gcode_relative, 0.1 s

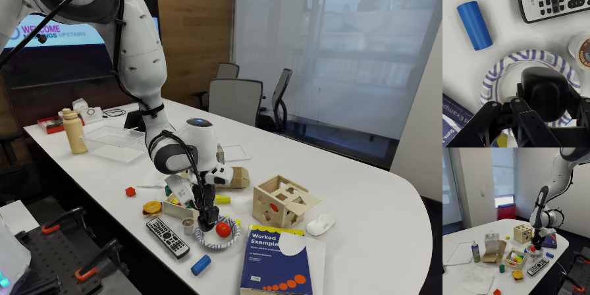R 487 -159 94, 1 0 -100, 35 94 1, 46. Camera 34 -595 659, 70 57 -43, 63 -78 -1

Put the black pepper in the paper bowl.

G91 G1 X0.3 Y-0.5 Z0.0 A0.0 B0.0 C0.0 S5.3
